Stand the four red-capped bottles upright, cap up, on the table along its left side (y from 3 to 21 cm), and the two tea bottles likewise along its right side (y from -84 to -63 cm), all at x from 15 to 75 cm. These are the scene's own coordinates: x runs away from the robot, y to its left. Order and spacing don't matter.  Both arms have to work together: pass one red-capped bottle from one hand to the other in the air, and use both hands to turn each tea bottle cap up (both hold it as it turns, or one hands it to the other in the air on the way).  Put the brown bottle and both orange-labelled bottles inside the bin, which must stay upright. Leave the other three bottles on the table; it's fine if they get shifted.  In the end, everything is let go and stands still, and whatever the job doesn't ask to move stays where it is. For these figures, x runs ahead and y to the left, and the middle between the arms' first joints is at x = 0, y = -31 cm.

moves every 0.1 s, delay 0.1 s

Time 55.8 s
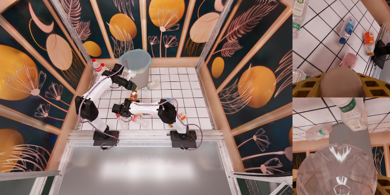C559 R472696365514550585402495519055 L479676379575566504549449429034

L499497502
L500497502
L500497501
L500497501
L500498501
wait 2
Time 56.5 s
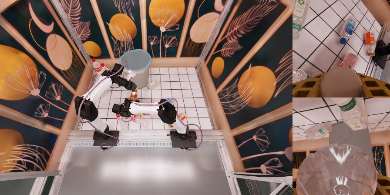C559 R472696365514550586402495519055 L479676379574567505549451428034

hold
R499501499499500500526
R500501499499500500526
R500501500499500500516
R499501500 L502501497497501499500
L502501496497502499500
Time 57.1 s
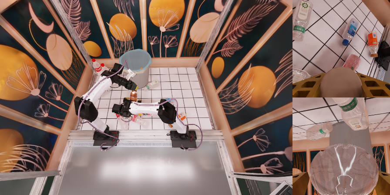C559 R472696365514550586402495519079 L478676380574567508551454427034

L502501496497501499500
L502501496497501499500
L501501496497501499500
R502497488498502499500 L501501497497501499500
R505494477496503498500 L501501497497501499500
